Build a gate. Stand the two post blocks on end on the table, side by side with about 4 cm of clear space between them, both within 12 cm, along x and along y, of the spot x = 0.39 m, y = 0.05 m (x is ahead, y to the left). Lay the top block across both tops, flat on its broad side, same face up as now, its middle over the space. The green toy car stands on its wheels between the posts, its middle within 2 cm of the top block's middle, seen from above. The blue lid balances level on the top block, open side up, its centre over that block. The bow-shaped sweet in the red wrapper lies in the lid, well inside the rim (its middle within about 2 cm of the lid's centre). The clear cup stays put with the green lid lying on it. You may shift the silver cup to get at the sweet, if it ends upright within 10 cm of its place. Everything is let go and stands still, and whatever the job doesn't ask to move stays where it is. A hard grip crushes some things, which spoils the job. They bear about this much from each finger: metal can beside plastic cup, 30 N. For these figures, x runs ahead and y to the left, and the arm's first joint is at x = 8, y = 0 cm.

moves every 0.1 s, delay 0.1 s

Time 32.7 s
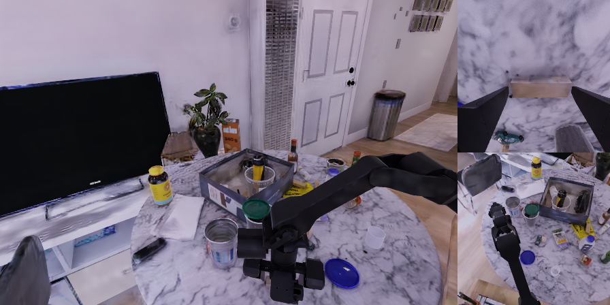C525 R527640347504598520403499524085

R500494500500458491500
R500501500499447488500
R500501500499447488500
R500500501499448489500
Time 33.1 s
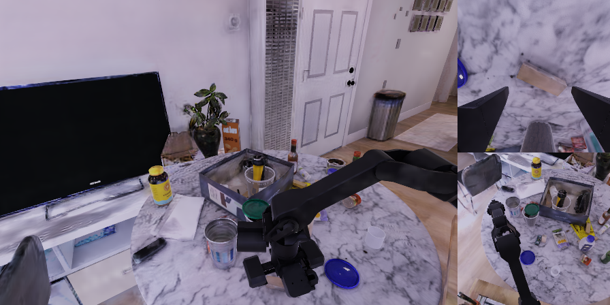C525 R527636347505598520403509478085

R500500501499447489500
R500500501499447489500
R500501500499447489500
R503502499500467499460
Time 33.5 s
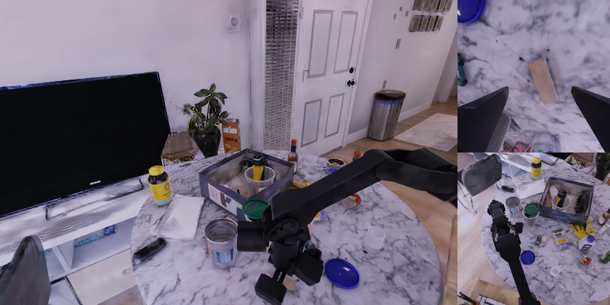C525 R526636347505598520445519419085

R504502499500487510460
R505504499499498516474
R504503499499497516495
R505503499500497515511
